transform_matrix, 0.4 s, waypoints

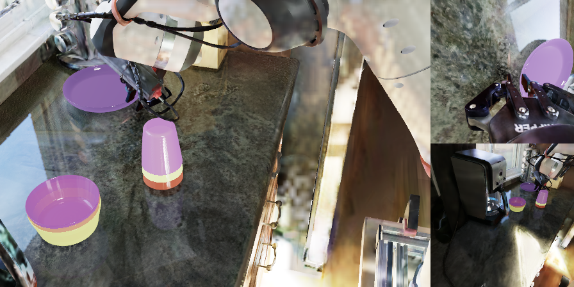R 626 -375 229, 40 -13 -91, 85 -31 42, 26. Camera 188 518 883, 22 -76 -62, -96 -28 0
matrix: 0.335 0.855 0.396 0.626 0.942 -0.309 -0.130 -0.375 0.012 0.417 -0.909 0.229; gripper: 0.026

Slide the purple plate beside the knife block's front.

matrix: 0.344 0.843 0.413 0.636 0.939 -0.311 -0.146 -0.386 0.005 0.438 -0.899 0.223
